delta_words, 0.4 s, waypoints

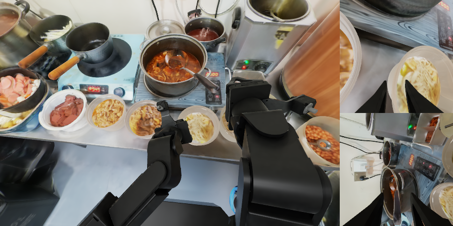R 147 293 204, 8 45 89, 17 87 -46, 40. L 16 478 182, 25 73 63, 92 -38 8, 27. Camera 552, -3 90 43, 100 4 0

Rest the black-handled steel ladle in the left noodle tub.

R left 6 down 4 away 2 tipnear 1 open 1 L left 1 up 9 tipaway 0 open 1
